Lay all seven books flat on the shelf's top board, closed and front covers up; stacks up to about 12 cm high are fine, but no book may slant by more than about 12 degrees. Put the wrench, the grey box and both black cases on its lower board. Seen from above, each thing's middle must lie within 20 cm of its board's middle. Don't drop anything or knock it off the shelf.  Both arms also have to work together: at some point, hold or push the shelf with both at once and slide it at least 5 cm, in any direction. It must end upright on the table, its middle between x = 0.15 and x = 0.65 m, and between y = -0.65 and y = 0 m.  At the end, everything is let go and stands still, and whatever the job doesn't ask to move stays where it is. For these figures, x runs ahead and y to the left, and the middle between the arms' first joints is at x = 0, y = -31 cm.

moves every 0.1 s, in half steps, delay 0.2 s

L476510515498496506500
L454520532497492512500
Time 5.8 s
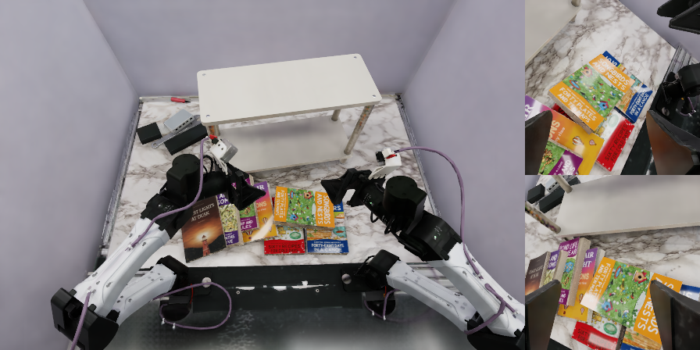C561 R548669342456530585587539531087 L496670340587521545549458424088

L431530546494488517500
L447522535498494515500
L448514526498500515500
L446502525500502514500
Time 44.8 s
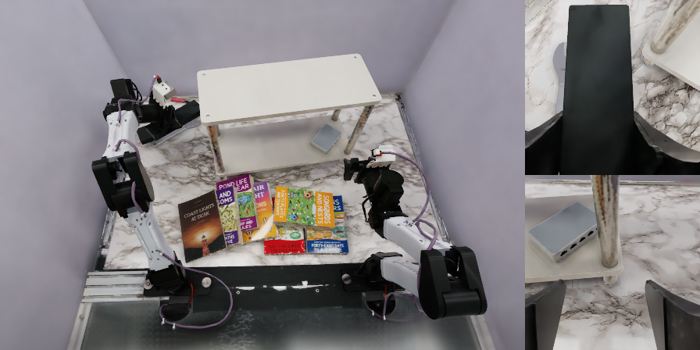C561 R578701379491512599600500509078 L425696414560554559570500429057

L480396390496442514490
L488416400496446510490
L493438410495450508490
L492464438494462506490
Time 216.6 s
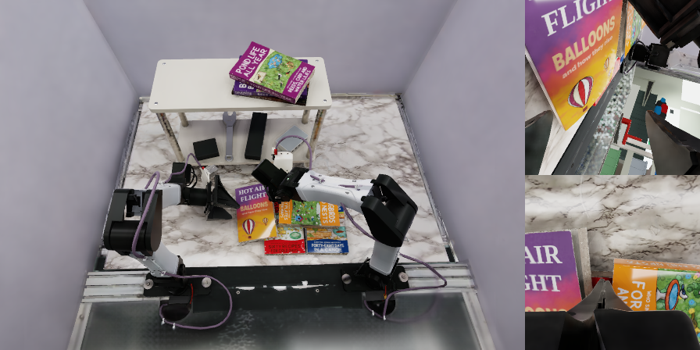C561 R513726358497583556600501504000 L478721340593535508535406507086

R575514486495498492500 L525508509
R576516485495498492500 L532504506
R558490487495496490500 L535504501
R539466491495496490500 L538504500
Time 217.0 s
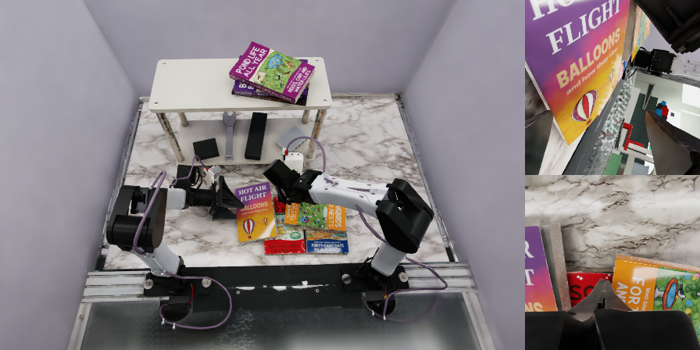C561 R520725357496582557600503503000 L482723341593535510534406506086

R535448496493490488514 L538502500
R533430507494486494507 L537502502
R558432513495474497520 L536498504
R579442514494464498511 L534498503
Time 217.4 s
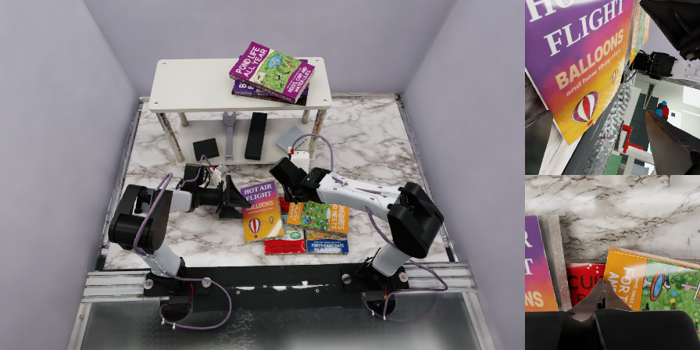C561 R525720356498583555600500504005 L487723342593536509535407506087

R573466508493464496511 L527498503
R575482501492456495516 L527498503
R578500493490450494516 L528496501
R571510489488452492512 L521498504
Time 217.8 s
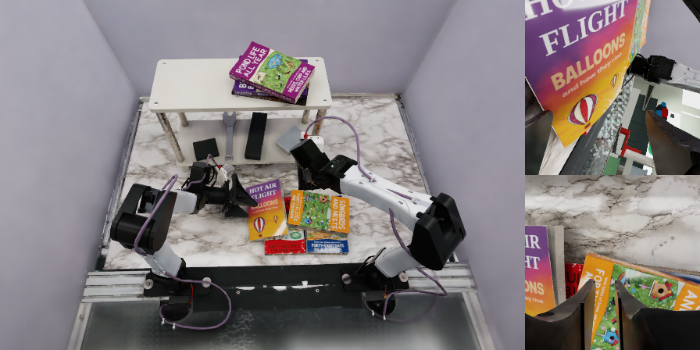C561 R534708360490582556599503513022 L492722342593536509535407507087

R579502491493452496517 L510502504
R576498489497446498516 L495504504
R566506485497450498512 L491506504
R573508482498448499514 L486506503
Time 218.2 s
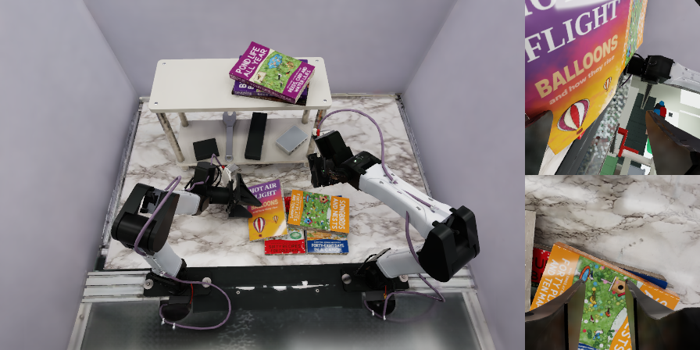C561 R546706361482584551596502529045 L495721342593535509535407508087

R571510479498444499513 L481506500
R558514475497448501510 L479506499
R566514471499446502500 L485512498
R563516464502442504500 L492516495
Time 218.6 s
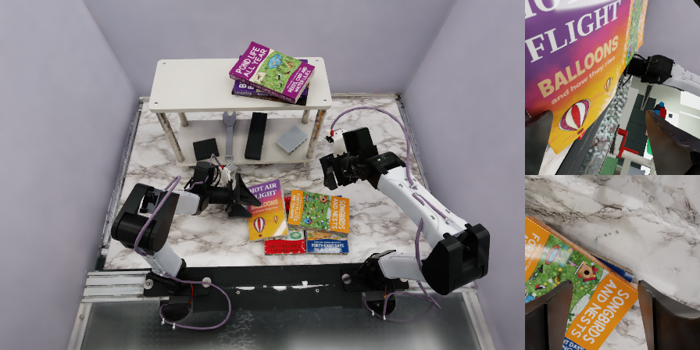C561 R558704361474584548589501546064 L494721343593536510535407508087

R551520464501448506500 L495516492
R553520458503446507500 L495522492
R544522452505442510500 L497526493
R533524455502448511500 L497528493
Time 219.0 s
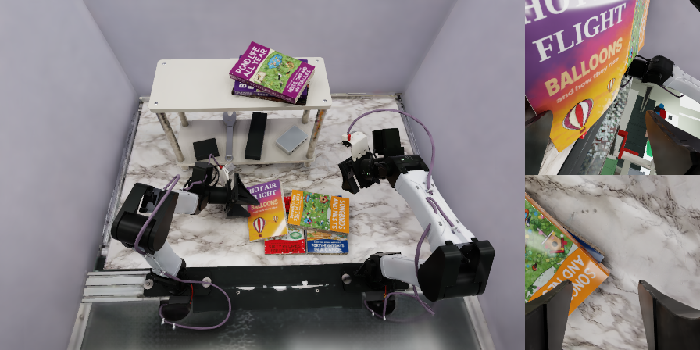C561 R570704358467583544580500560065 L493722343593536510535407508087

R528526452504450512500 L495526492
R514524452506450513500 L494526491501496506500
R511524453506454516500 L494526491500496507500
R507520459505464515500 L494526491498496506500
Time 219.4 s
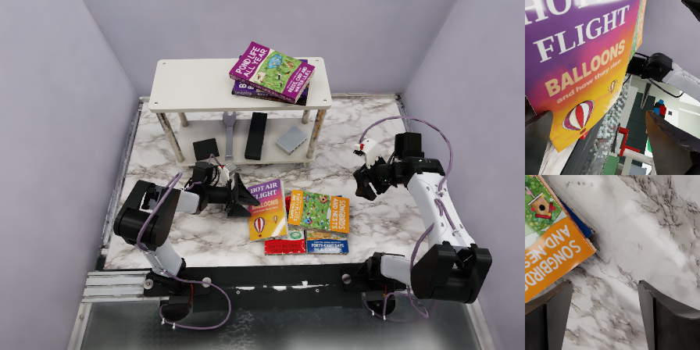C561 R579705354458582539568500573065 L493722343594533509533406506087

R498518463505466515500 L493524493498496506500
R491518466505470515500 L493524493497496508500
R493520467504474517500 L494524494497496508500
R492522469502478515500 L494524494497496508500
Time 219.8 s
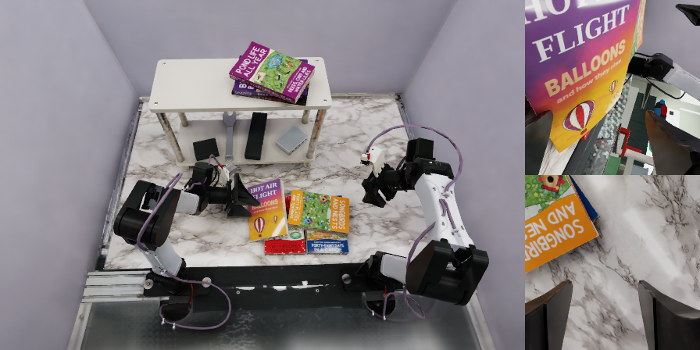C561 R583706350452580535557498582065 L493722343594533509532406505086

R490520470502478515500 L494524494497496508500
R489520469501480517500 L493524493497496508500
R490518470501482517500 L493524493497496508500
R487518475499486516500 L494524494497496508500
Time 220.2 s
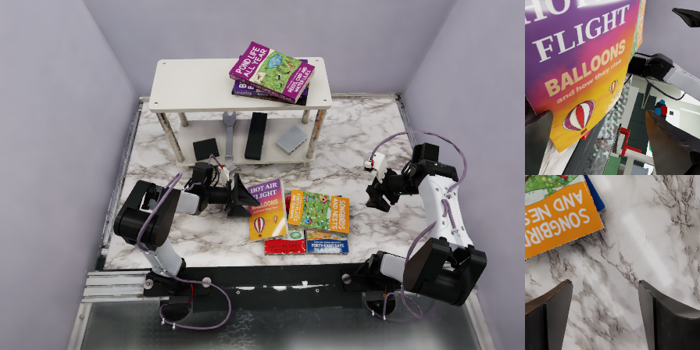C561 R584707347448579533550497587065 L493722343594533509532406505086

R481516481496488517500 L494524494497496508500
R479516484496492517500 L494524494497496508500
R481516485495494516500 L493524493497496508500
R483514486495496516500 L493524493497496508500
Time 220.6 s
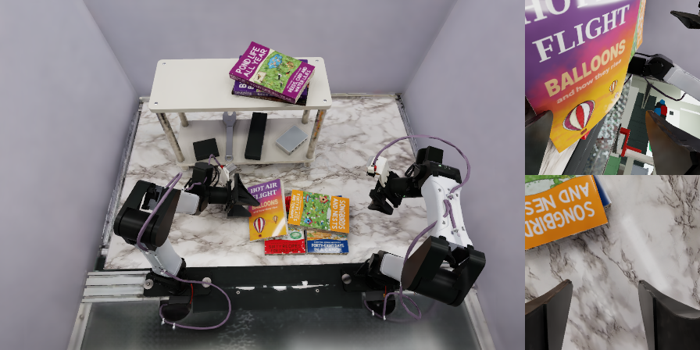C561 R585707345446578531545495589065 L493722343594533509532406505086

R486512489496498514500 L493524493497496508500
R489506495498498511500 L493524493497496508500
R492502497 L493524493497496508500
R496498500 L494524494497496508500
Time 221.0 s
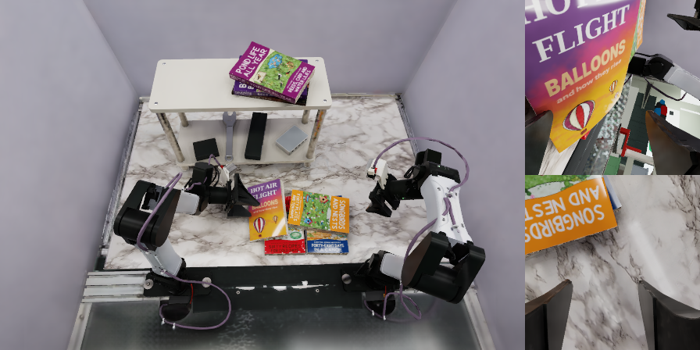C561 R584709344442576529544500590065 L493722343594533509532406505086

L494524494497496508500
L494524494497496508500
L493524493497496508500
L493524493497496508500
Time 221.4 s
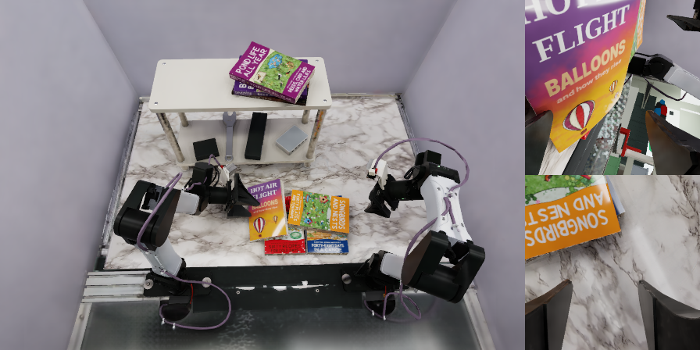C561 R583709344439574528543500590065 L493722343594533509532406505086

R471502501497498498480 L493512493497496508500
R442504498495492497480 L492502495497496508500
R417506500493490496485 L492492495497496508500
R411502502495492492478 L487486494497496508500
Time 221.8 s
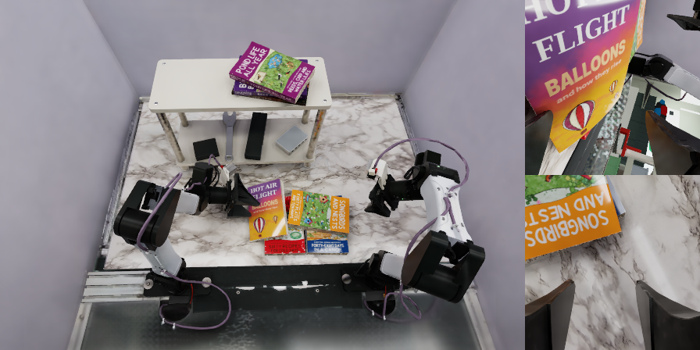C561 R581710343439574527542502591053 L493722343594533509533406505086

R419500508495500490479 L482480495498496506500
R421502512496504488484 L479474499
R421502512499508487481 L472476503
R420500513503512488482 L468478506507500500500
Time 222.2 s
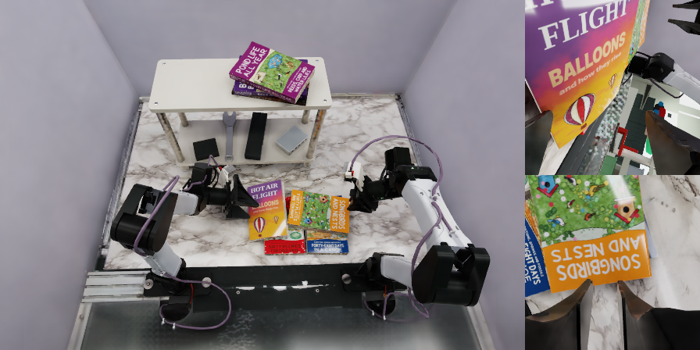C561 R565710341436575516530506595025 L492722341593536509535407509086

R419498515506514490488 L463482505508502498500
R417494518510518492496 L476478504509504496500
R416494520512520493500 L489472502510506495500
R413494521513522494500 L500470500510508492500
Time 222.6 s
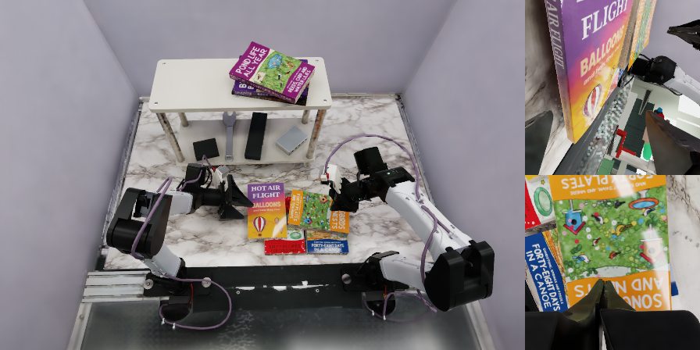C561 R551711338439579510526508596001 L487722342591539512538408512086

R411496521514526497500 L501466503510506492500
R409498523513528499500 L501466506510506492500
R407496524513530501500 L503466507512506493500
R405498523517534504500 L503470507512504493500
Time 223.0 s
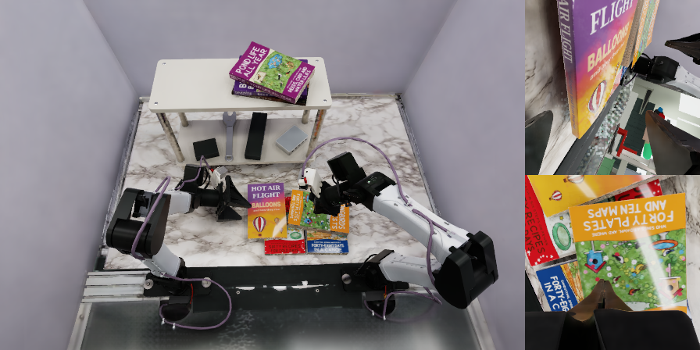C561 R538712335442581511527507596000 L486723341591540511538408513086

R400498524519536507500 L501480503508502495500
R398494525521536508500 L498492499
R409504527520534510500
R420508529519532512500
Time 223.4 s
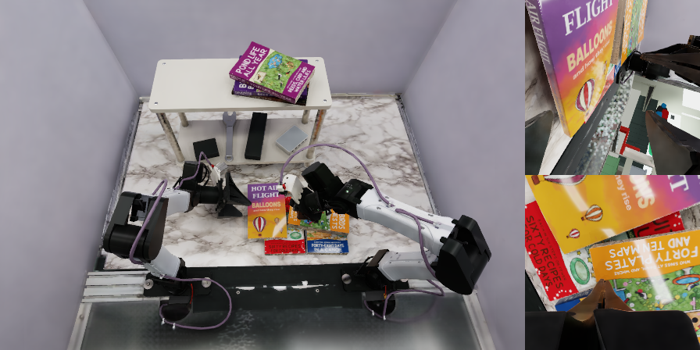C561 R525715332445582515533505594000 L486719342593536511536407507086

R435496535519528515500
R451498535519524515500
R465506532517518514500
R473504528514514511500
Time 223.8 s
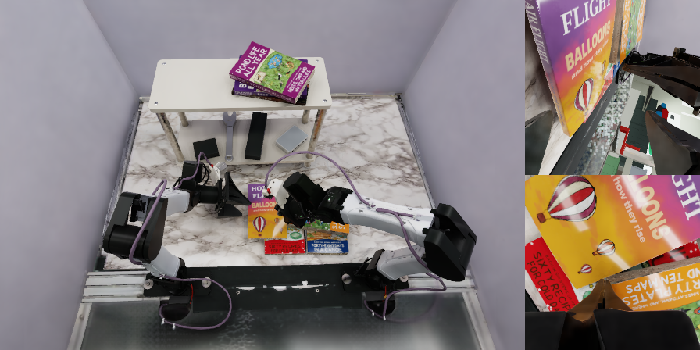C561 R516720331447582520540503591000 L486718342593536511535407507086

R477506525513512509500
R475502524514510511500
R475496524514510511500
R479500522513510509500
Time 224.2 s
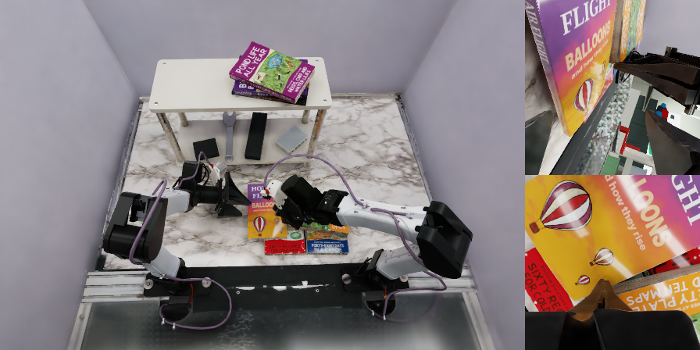C561 R515723332447582523543503590000 L486718342593536511535407507086

R478498524513510509500
R479498522513508509500
R480502520513508509500
R480502520512508510500
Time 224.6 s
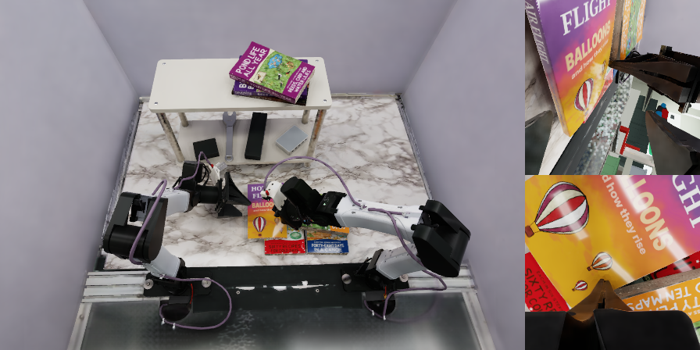C561 R515725332447581523544503590000 L486718342593536511535407507086

R479502522512508510500
R480496520513508509500
R483494520512508508500
R485494519511508505500
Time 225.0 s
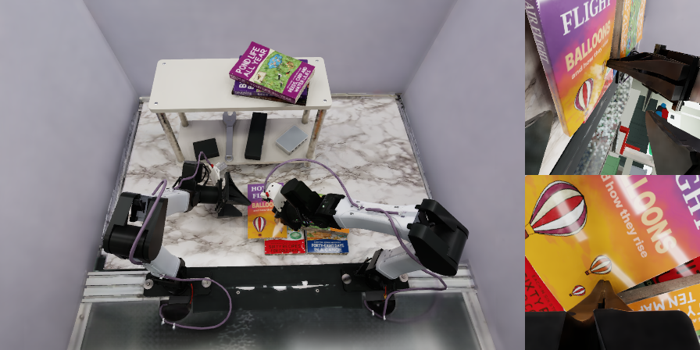C561 R515727332446580524544503590000 L486718342593536511535407507086

R485494519510508506500
R486494517511508505500
R486494517511508505500
R488494516510508504500
